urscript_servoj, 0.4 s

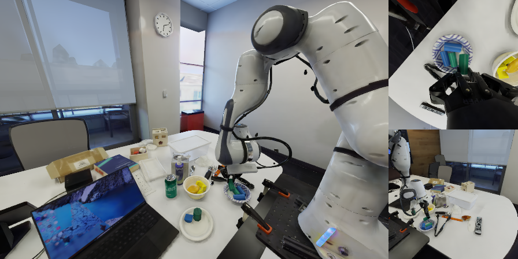R joints 0 35 -2 -151 35 191 3, 378 -89 92, 6 -11 -99, 64 77 -5, 29. Camera 87 492 612, 67 -65 -34, -69 -73 3
servoj([-0.0001, 0.6106, -0.0267, -2.6349, 0.6048, 3.3422, 0.0492])
rq_move(172)

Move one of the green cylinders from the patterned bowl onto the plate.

servoj([0.0259, 0.5759, -0.0415, -2.6552, 0.6212, 3.3170, 0.0432])
rq_move(253)
